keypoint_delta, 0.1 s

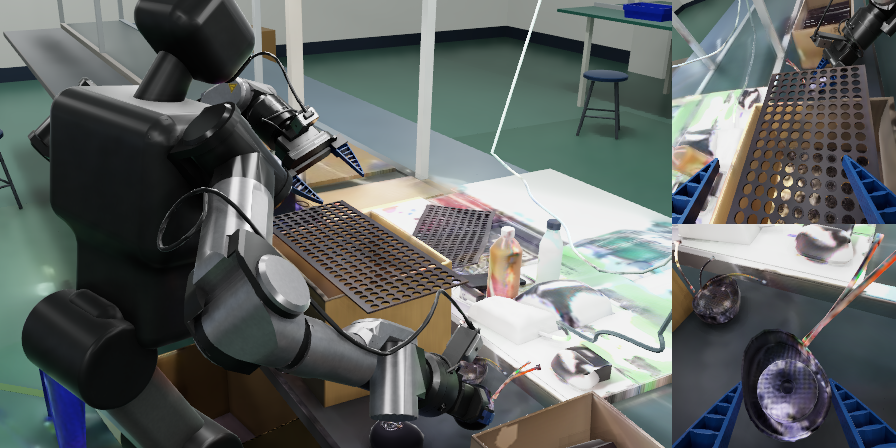R 220 766 1071, 51 61 60, 76 0 -65, 67. L 5 494 1391, 67 45 -59, -74 31 -60, 100. Camera 844, 0 38 92, 100 0 0

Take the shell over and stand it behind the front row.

R536471530525492483468486544 L500500500497501497503499503
